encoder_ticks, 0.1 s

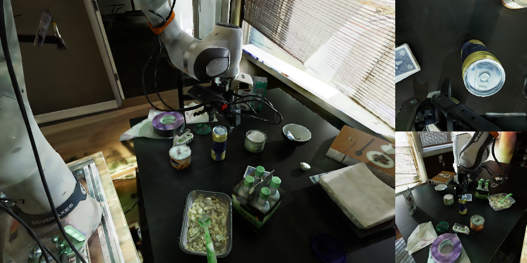R joints 10 17 -3 -132 2 148 -4, 527 63 165, 0 0 -100, -20 98 0, 88. Camera 156 -401 641, 39 66 -65, 86 -52 -1
2158,2238,2016,551,2066,3735,1998,88

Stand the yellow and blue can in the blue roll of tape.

2157,2263,2017,560,2067,3749,1997,88
